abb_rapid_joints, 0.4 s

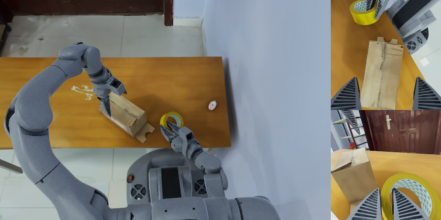R joints -108 9 -11 -137 -20 -35 34, 437 9 104, 75 52 -41, 50 -85 -16, 24. L joints -57 34 152 -81 -43 -17 -65, 518 219 219, -10 -14 -98, -83 56 0, 119. Camera -18 31 1287, 41 -3 -91, -8 -100 -1
T_ROB_R: MoveAbsJ [-108.1,8.7,-11.2,-137.1,-19.6,-35.3,34.1], vmax, fine, tool0;
T_ROB_R: g_MoveTo 24.3;
T_ROB_L: MoveAbsJ [-57.4,34.3,151.6,-81.1,-43.4,-16.6,-65.1], vmax, fine, tool0;
T_ROB_L: g_MoveTo 119.0;

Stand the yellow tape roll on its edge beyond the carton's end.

T_ROB_R: MoveAbsJ [-108.1,8.7,-11.4,-137.2,-19.4,-35.2,34.0], vmax, fine, tool0;
T_ROB_R: g_MoveTo 0.0;
T_ROB_L: MoveAbsJ [-57.4,34.3,151.6,-81.1,-43.5,-16.6,-65.1], vmax, fine, tool0;
T_ROB_L: g_MoveTo 120.0;
